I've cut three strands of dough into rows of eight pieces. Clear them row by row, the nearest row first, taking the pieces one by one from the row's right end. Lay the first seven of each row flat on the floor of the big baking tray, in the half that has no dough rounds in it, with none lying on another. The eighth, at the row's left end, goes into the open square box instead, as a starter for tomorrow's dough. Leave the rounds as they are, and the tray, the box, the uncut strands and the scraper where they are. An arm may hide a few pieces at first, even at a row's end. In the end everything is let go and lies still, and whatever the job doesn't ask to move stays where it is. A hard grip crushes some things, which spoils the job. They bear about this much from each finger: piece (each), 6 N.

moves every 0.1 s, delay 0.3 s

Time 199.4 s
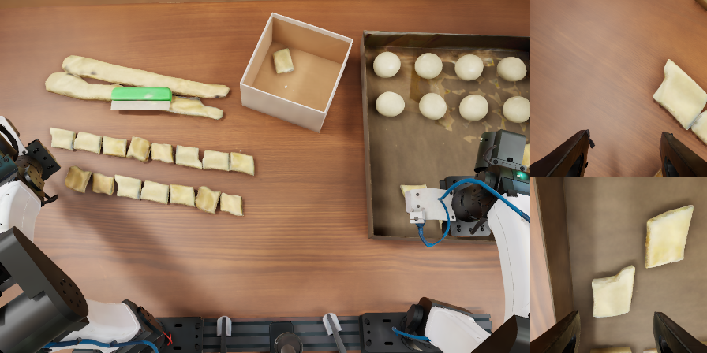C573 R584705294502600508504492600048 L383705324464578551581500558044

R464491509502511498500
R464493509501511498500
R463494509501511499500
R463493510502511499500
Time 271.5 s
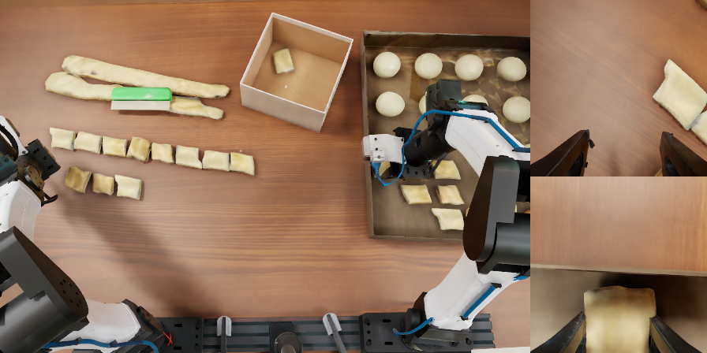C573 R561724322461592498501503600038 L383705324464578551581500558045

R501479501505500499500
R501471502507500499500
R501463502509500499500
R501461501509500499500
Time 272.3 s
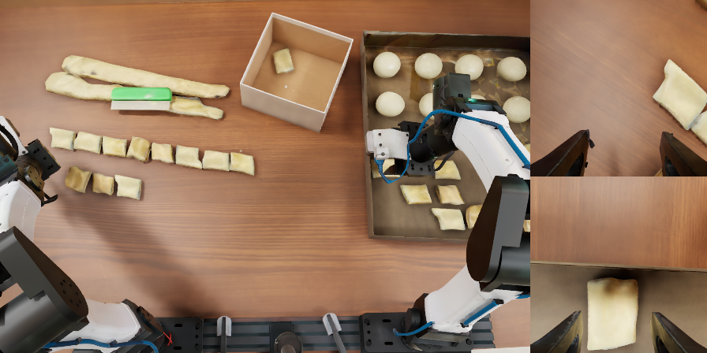C573 R561715323462592504501496600044 L383705324464578551581500558045

R466471498502502500500
R462481497501504501500
R460490495500505501500
R459495495499505502500
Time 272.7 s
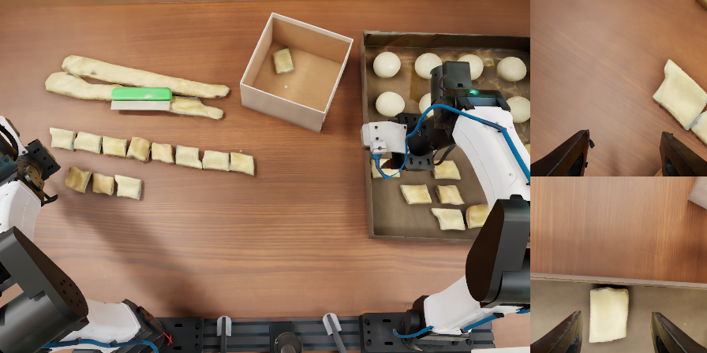C573 R556705323462592506499493600044 L383705324464578551581500558045

R459498493499506502500
R459500491498507503500
R459503488496507503500
R460504486495507503500
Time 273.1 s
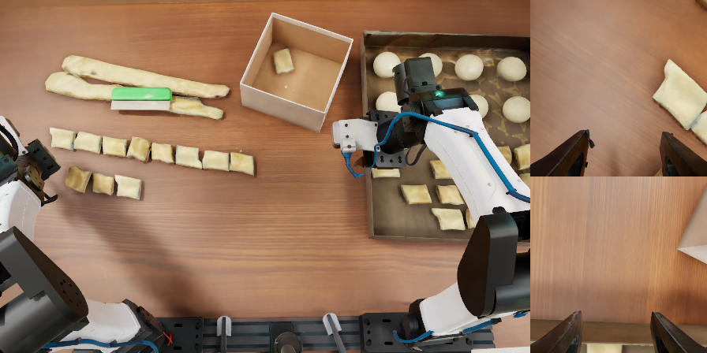C573 R542702324460591507498492600044 L383705324464578551581500558045

R460506487495507503500
R461509487494507503500
R462512486493507502500
R462514486492507502500
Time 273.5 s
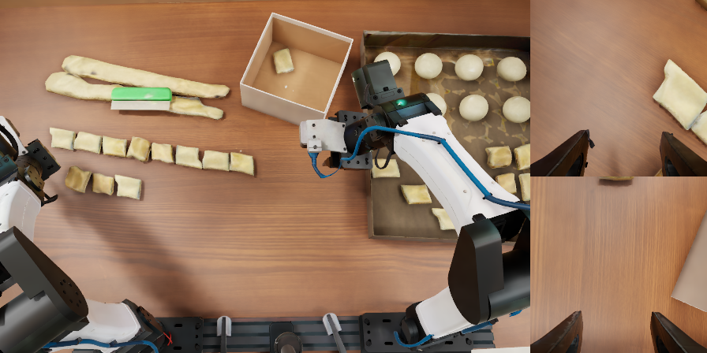C573 R527702324457590509500490600044 L383705324464578551581500558045

R461513488493507502500
R461511490494507502500
R461509492495507503500
R460507495496507503500
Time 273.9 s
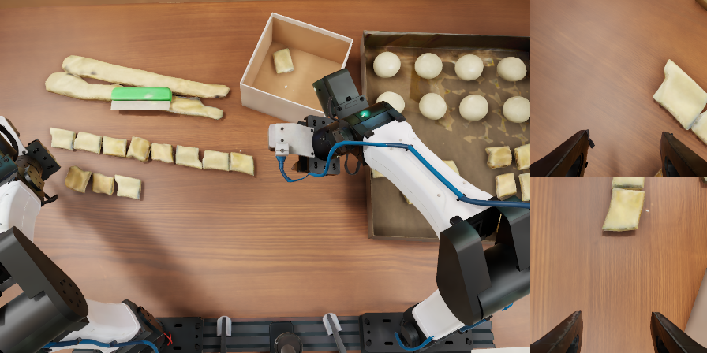C573 R512703322453588508503492600044 L383705324464578551581500558045

R459504498496507503500
R459504498497507503500
R459504498497507503500
R460504498497507503500
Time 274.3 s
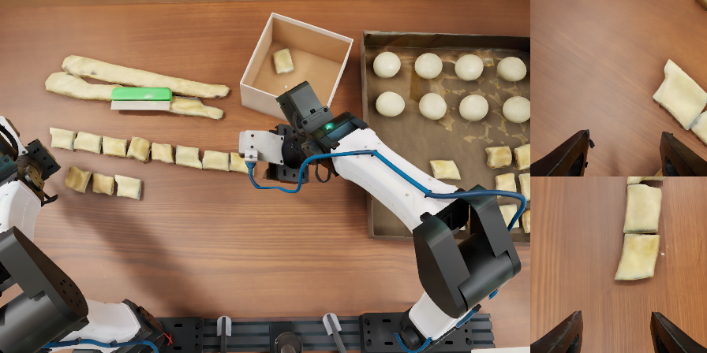C573 R496707319449586506506497600044 L383705324464578551581500558045

R460505499498507502500
R459505499498507502500
R459505499498507502513
R460505500498507502513
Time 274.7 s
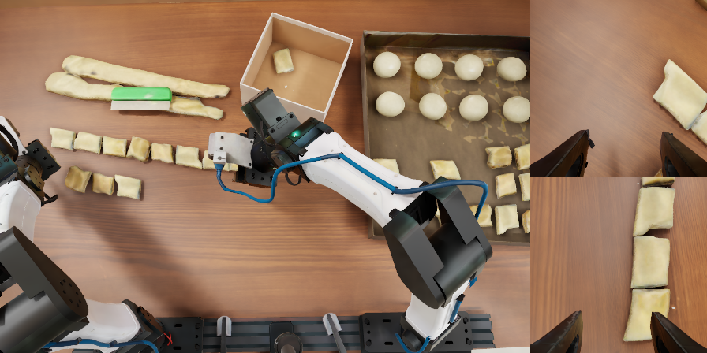C573 R483708318445583505508499600044 L383705324464578551581500558045

R460505500499507502506
R459505500499507502500
R459505499499507501500
R459505500499507501500
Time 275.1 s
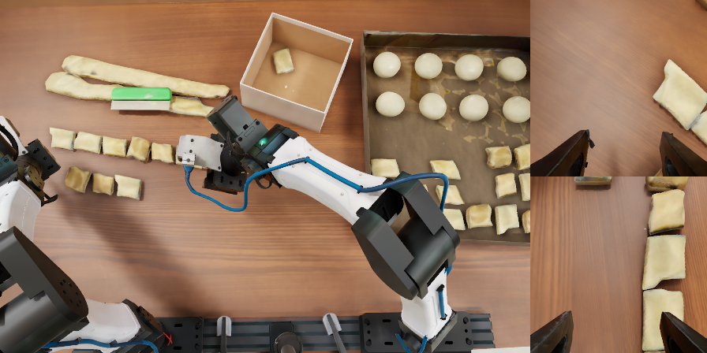C573 R469710317441581505510501600057 L383705324464578551581500558045

R459505501500507501500
R459506501500506502500
R459506501500506501500
R459506500500506501500
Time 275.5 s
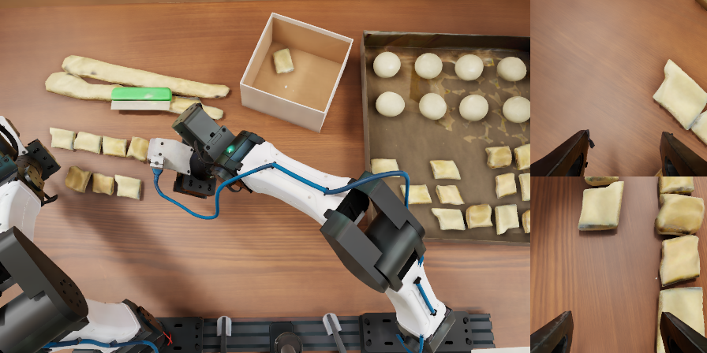C573 R454712316439579505512502599057 L383705324464578551581500558045

R463506500500506500500
R469508499499506499500
R476508500499505498500
R482510501500505498500
